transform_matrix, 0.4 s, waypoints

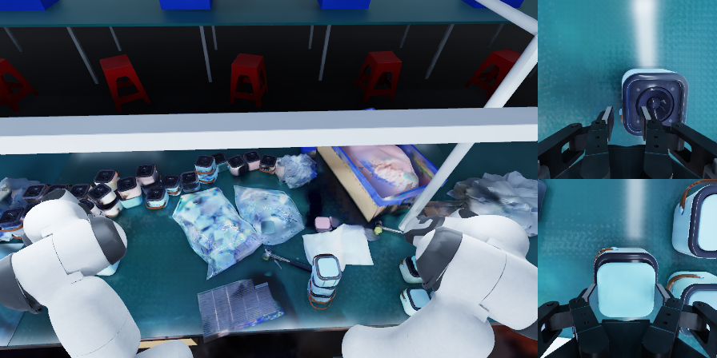R 349 -623 110, 0 -1 -100, -100 0 0, 61. L 478 658 100, -3 0 -100, -100 9 3, 30. Camera -61 11 1114, 65 -4 -76, -5 -100 1
right matrix: 0.002 -1.000 0.003 0.349 -1.000 -0.002 -0.007 -0.623 0.007 -0.003 -1.000 0.110; gripper: 0.061
left matrix: -0.087 -0.996 -0.029 0.478 -0.996 0.087 0.000 0.658 0.002 0.029 -1.000 0.100; gripper: 0.030

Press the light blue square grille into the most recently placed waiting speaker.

right matrix: 0.001 -1.000 0.000 0.350 -1.000 -0.001 0.000 -0.621 0.000 0.000 -1.000 0.086; gripper: 0.040
left matrix: -0.078 -0.997 -0.006 0.479 -0.997 0.078 -0.001 0.655 0.002 0.005 -1.000 0.087
